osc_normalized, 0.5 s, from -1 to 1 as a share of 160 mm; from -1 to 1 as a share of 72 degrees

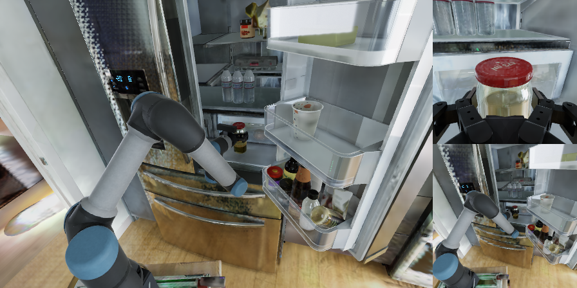R 754 -198 409, 96 -18 -20, -18 -98 1, 69. Camera -167 -458 968, 77 33 -54, 34 -94 -9

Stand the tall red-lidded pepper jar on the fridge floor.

[0.077, -0.005, -0.143, 0.000, 0.000, 0.000, 0.32]
